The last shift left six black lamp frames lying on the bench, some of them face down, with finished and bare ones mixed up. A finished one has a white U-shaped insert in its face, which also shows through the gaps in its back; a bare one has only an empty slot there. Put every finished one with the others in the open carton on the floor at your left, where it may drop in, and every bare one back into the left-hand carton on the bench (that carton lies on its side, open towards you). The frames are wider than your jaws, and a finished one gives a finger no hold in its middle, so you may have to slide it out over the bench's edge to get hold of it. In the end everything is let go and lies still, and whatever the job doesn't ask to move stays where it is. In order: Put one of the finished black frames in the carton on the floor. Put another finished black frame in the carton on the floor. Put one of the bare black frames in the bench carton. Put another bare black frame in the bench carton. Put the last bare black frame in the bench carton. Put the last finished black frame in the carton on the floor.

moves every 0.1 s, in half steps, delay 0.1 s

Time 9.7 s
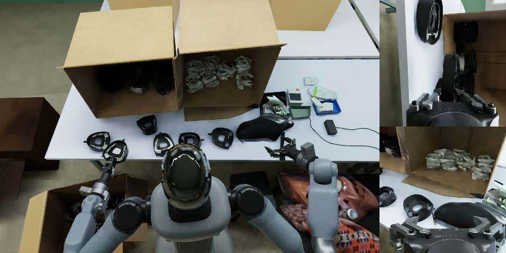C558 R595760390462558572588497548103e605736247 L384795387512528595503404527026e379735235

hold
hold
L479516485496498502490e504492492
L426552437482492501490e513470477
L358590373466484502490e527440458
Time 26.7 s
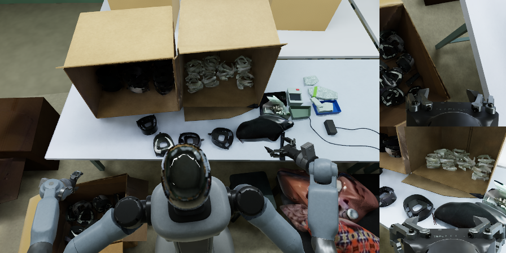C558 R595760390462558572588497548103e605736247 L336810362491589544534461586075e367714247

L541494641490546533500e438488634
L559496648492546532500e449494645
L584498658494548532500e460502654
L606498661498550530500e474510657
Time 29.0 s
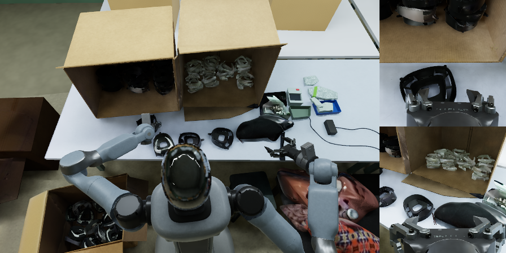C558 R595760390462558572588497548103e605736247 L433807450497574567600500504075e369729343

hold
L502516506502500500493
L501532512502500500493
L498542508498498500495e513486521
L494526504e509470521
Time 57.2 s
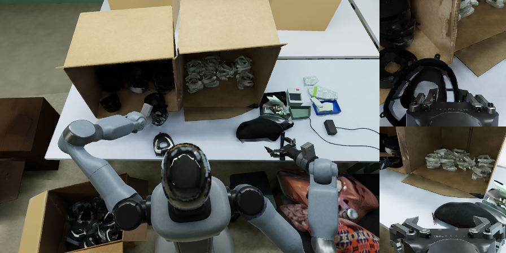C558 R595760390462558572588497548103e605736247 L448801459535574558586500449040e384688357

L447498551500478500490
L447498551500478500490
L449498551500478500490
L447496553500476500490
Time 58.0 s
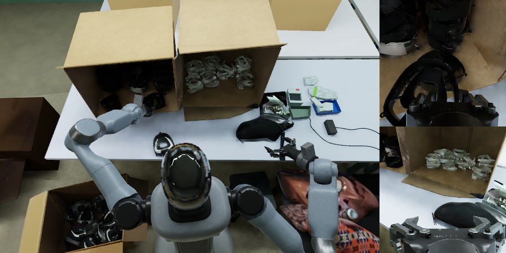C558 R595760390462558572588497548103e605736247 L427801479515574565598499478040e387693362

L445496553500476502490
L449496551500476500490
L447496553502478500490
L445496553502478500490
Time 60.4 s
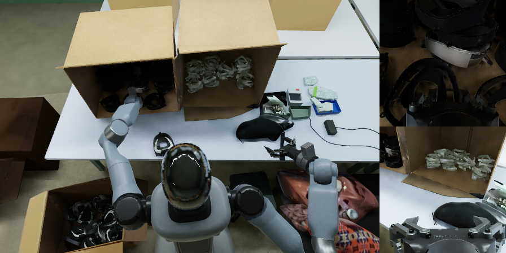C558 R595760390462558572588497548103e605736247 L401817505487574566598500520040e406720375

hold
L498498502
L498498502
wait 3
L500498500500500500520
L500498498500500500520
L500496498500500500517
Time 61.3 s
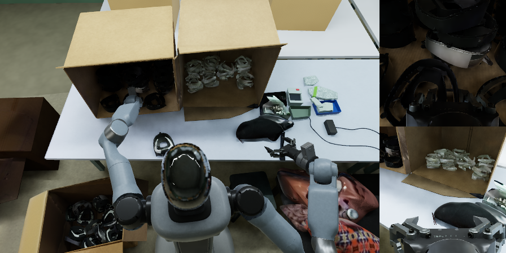C558 R595760390462558572588497548103e605736247 L400816505487574566598500520048e406719375

L498496496500500500506
L503466478
L506436460
L517418451
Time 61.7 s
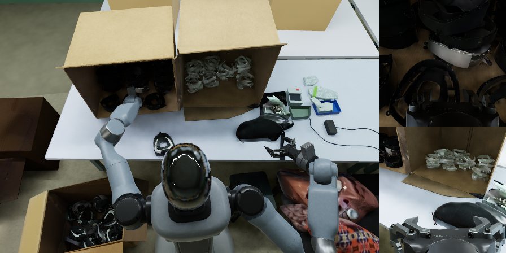C558 R595760390462558572588497548103e605736247 L399812503485573566598501521059e402714373

L529422446
L526458464
L517488487
L506508494
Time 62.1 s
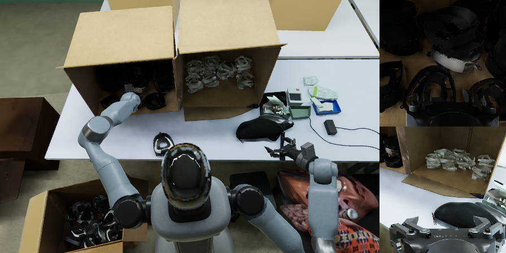C558 R595760390462558572588497548103e605736247 L402799495486573567598500520059e393701368

L502506496
L502506496
L502506496
L500504498
hold
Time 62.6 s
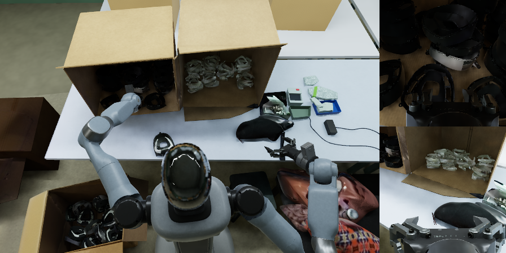C558 R595760390462558572588497548103e605736247 L402799495487574566598500520059e393701368

hold
L508498497500504500500e498496498
L529496488500516504500e496484494
L560492474500532508500e493466490
L587492449497546510500e491452483
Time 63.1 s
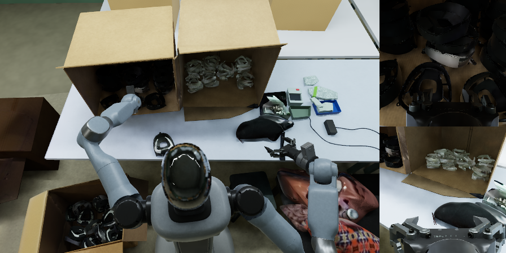C558 R595760390462558572588497548103e605736247 L406799493490574567599502512059e393699367

L607502418495556512500e488440475
L615514383491562511500e486436471
L622526345485566509500e484434465
L614532317482566505500e484434461
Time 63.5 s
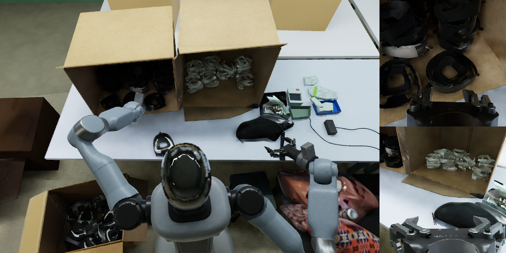C558 R595760390462558572588497548103e605736247 L430801471514577562593511465059e390686361

L601532300478562503500e487438459
L583528297476556501500e488446461
L568518314480548499500e490454465
L547512351484536497500e492466471
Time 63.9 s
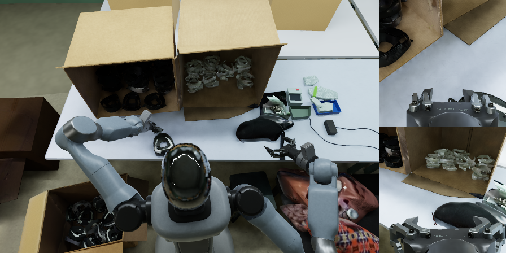C558 R595760390462558572588497548103e605736247 L447807432535585540571504430059e387676354

L530506404488520497500e495480482
L510500463496508500500e498492492
L502498492
hold
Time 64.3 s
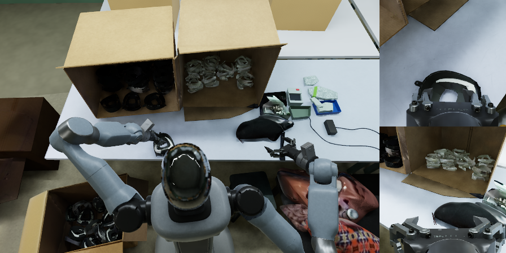C558 R595760390462558572588497548103e605736247 L451808420539586533565500424059e387673352

hold
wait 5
L523504519500500500529
L544508537500500500529
L555512547500500500521
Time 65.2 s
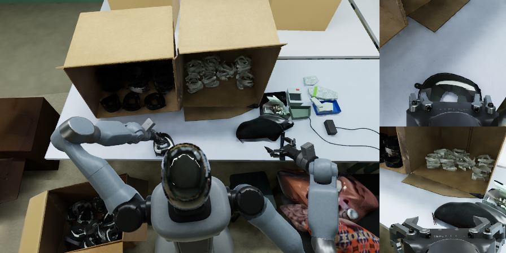C558 R595760390462558572588497548103e605736247 L455808423539586533565499424082e389674355

L551514549500500500506
L549524547
L547532543
L528552526
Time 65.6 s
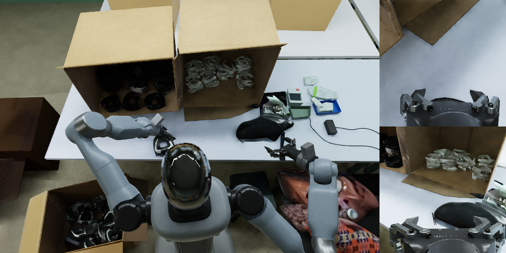C558 R595760390462558572588497548103e605736247 L466813432539586532565499424087e396679363

L511566515
L479552487
L460528465
L447510455
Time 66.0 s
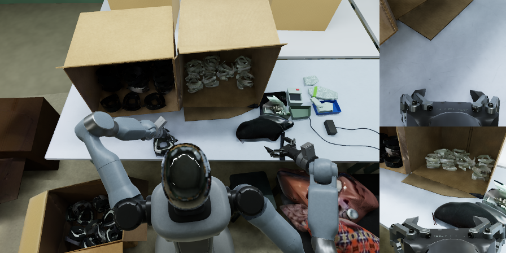C558 R595760390462558572588497548103e605736247 L463821431539586533565500424087e397684365

L447504451
L447502449
L449500451
L447502451
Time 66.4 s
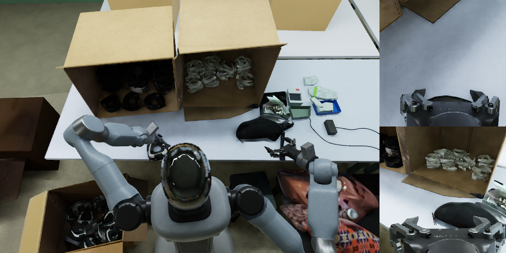C558 R595760390462558572588497548103e605736247 L452822421539586533565500424087e389682359

L447502451
L464502464
L483500479
L500456496504502504500
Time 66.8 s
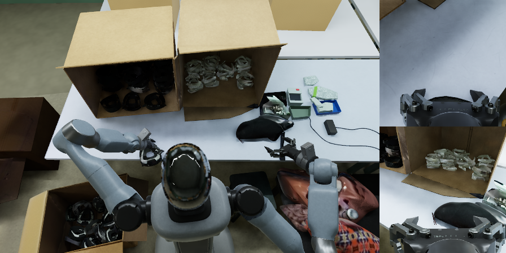C558 R595760390462558572588497548103e605736247 L444822414539586533565500424087e384678353

L506414504510504507500
L500416494519508511500
L482448469525512516500
L476476442525514516500
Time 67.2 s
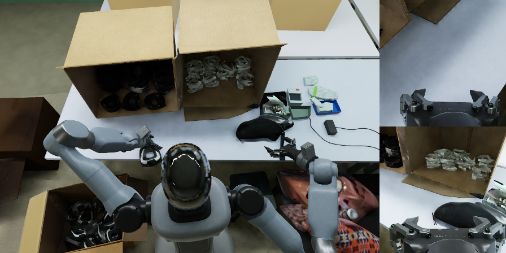C558 R595760390462558572588497548103e605736247 L443809414534585540561513422087e383671347

L474484442527512516500
L472492438525512516500
L474492440525512516500
L470490442527512516500
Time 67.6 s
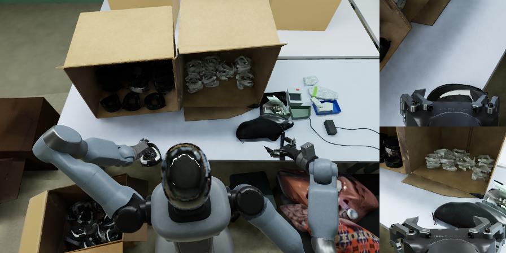C558 R595760390462558572588497548103e605736247 L436805403528578557549539422087e380667339

L472490440525512516500
L470492442525512518500
L469492444527512518500
L471500444525512518500
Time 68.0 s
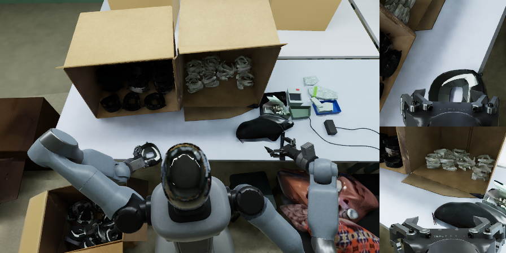C558 R595760390462558572588497548103e605736247 L430802393525567570534561429087e376669337

L473508446525510516500
L481522459525510516500
L486536465525510518500
L495548478527512520500
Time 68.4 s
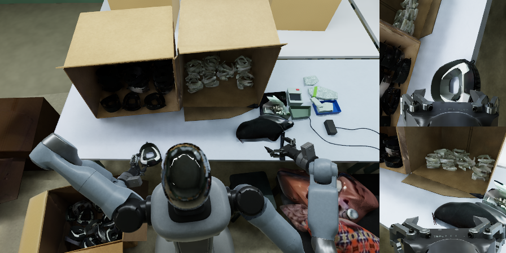C558 R595760390462558572588497548103e605736247 L426804384524554580520578441087e371683338

L501560484525512518500
L503562490525512518500
L502560494527512518500e470626472
L505550510527512518500e476606468
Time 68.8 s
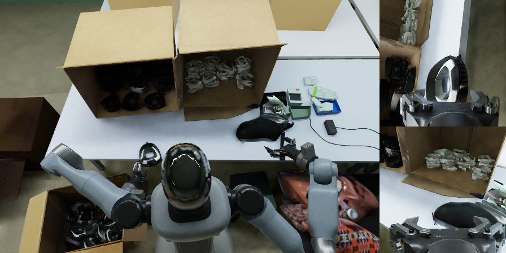C558 R595760390462558572588497548103e605736247 L428814382526543587506589455087e366704340

L497540522521508515500
L505524524515506509500
L505516522510504507500e498530492
L505508522508504506500e493518486
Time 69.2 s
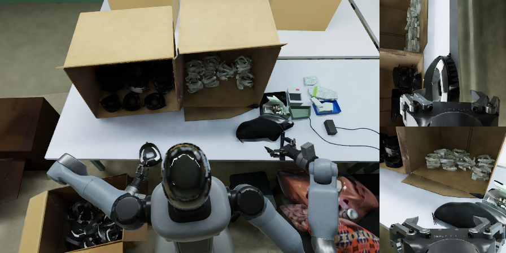C558 R595760390462558572588497548103e605736247 L429821386528532590496594467087e364719337

L499504520506502504500
L501504516504502502500
L503504514504502502500
L505504516504502502500
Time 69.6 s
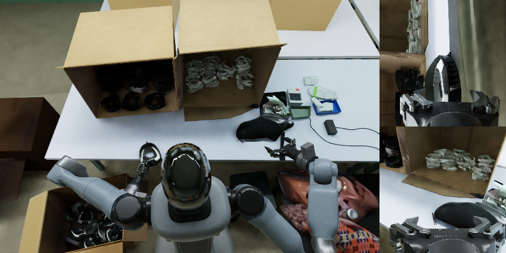C558 R595760390462558572588497548103e605736247 L429821390529530591493595471087e363721336

L505504516504502504500e500510496
L503502514e498510494
L498502506
hold
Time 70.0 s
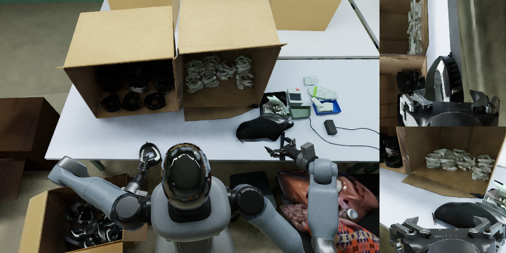C558 R595760390462558572588497548103e605736247 L430821392529529591491596473087e363722336

hold
hold
L500502500502500500460
L500502500502500500460
L500502500500500500460
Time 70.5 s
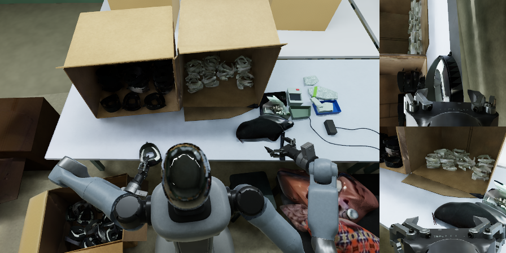C558 R595760390462558572588497548103e605736247 L430822392529528591491596473060e363722336

L502498502500500500460
L502498502500500500460
L502500500500500500463
L500502498500500500463
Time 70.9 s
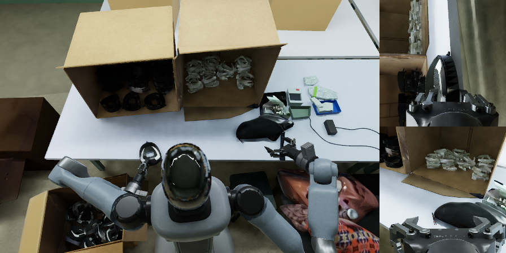C558 R595760390462558572588497548103e605736247 L430821392529528592491596473038e363722336

L500502498500500500463
L500486498
L500472498
L492432500
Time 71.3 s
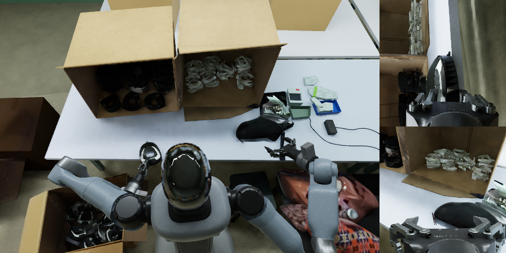C558 R595760390462558572588497548103e605736247 L430819392529528591491596474034e362718334

L484404499500498500467
L460396504502490498470
L442402504502486498472
L430410506502484498472
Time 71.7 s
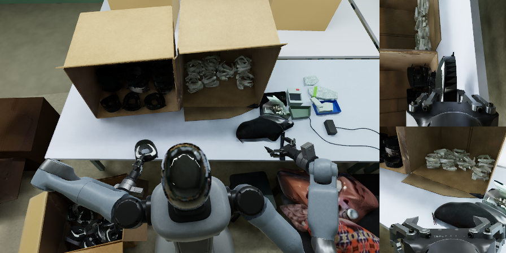C558 R595760390462558572588497548103e605736247 L424804392525529592492596472029e359704326

L429406508504486498472
L428410506502486498490
L427408508504486500490
L428410506504486500490e543390481
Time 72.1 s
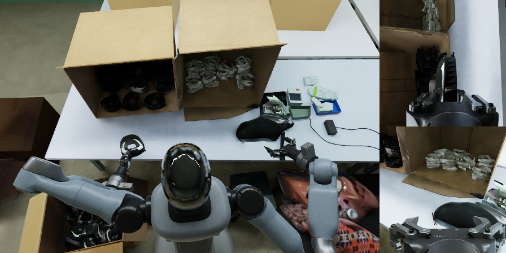C558 R595760390462558572588497548103e605736247 L406785393514529595496596471029e363680318

L428412504502486500490e550394471
L458444503502492500490
L490478503
L502496500
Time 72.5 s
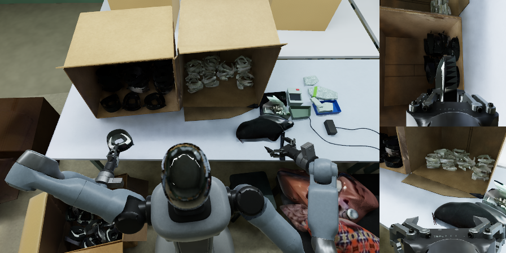C558 R595760390462558572588497548103e605736247 L397775393508529595497596471029e369665316

L504496502
L504496502
L504496502
L502496500
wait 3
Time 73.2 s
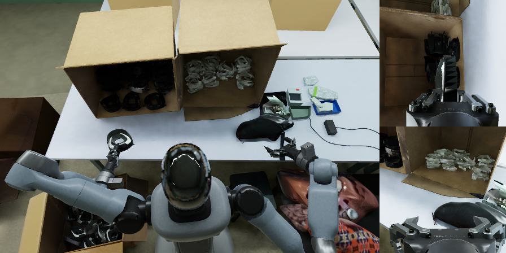C558 R595760390462558572588497548103e605736247 L397774393508528596497596472029e368666315

L488504501500496500490e494506494
L452514499502488502490e483516481
L402530494502478504490e470532462
L355550485500468504490e461548446
L326572469498460502490e454568433
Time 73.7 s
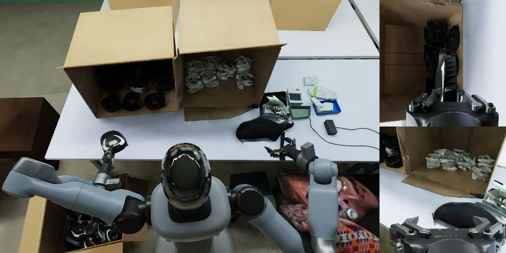C558 R595760390462558572588497548103e605736247 L385779392497528596500596472029e364671310

L311596446496456502490e453588425
L314626424492454500490e455608421
L330654405488452497490e463626426
L358680391486454495490e474642434
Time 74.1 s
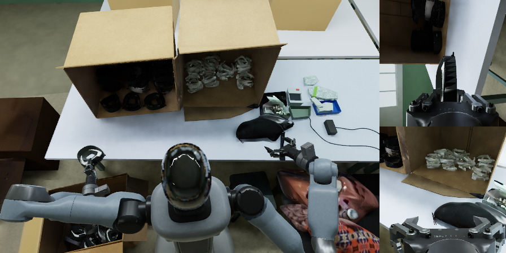C558 R595760390462558572588497548103e605736247 L346805378464534587513594469029e355694294

L397698383483460491490e485650445
L437710384481464489490e501652458
L478704400481472489490e514650473
L511698415481478487490e525642488
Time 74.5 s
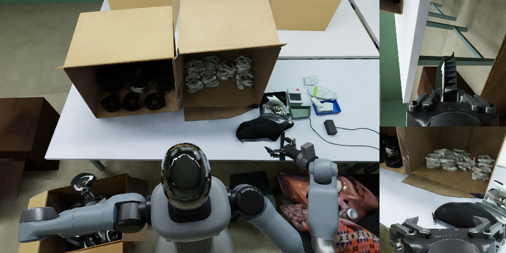C558 R595760390462558572588497548103e605736247 L334842358449546572528589463029e353720285

L528678430481484489490e532628500
L543650453485490491490e534610508
L544618467488494493490e533588512
L535586480490496495490e527564512
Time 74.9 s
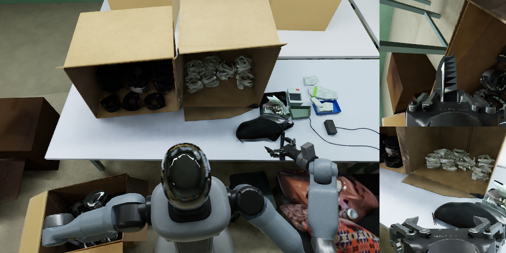C558 R595760390462558572588497548103e605736247 L344880344447560560541580456029e359746284

L517548489494498498490e516536507
L500516496e506512502
L494504496
L496500498
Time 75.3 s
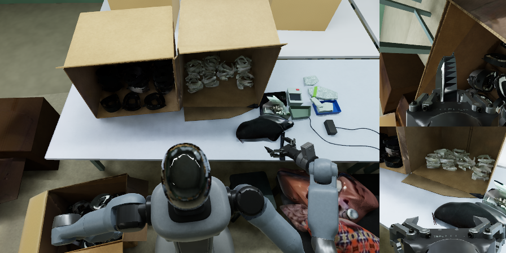C558 R595760390462558572588497548103e605736247 L347886343447562558542578454029e362753285

hold
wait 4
L498500498500500500540
L498498498500500500540
L498496498500500500540
